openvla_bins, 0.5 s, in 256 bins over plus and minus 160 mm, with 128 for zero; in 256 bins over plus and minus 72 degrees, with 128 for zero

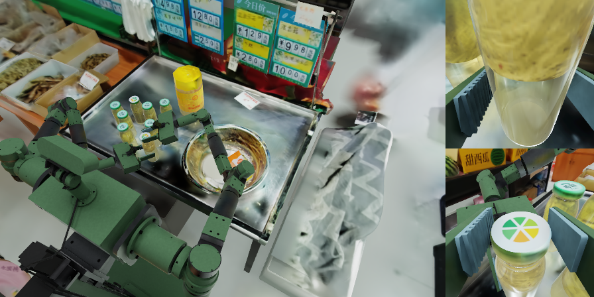R -353 -58 1193, -93 33 14, -19 -79 58, 50. L -359 10 1282, 81 -28 51, 54 68 -49, 62. Camera 1109, 0 -59 -81

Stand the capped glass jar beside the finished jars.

129 127 128 127 128 128 107 128 128 128 128 128 128 150
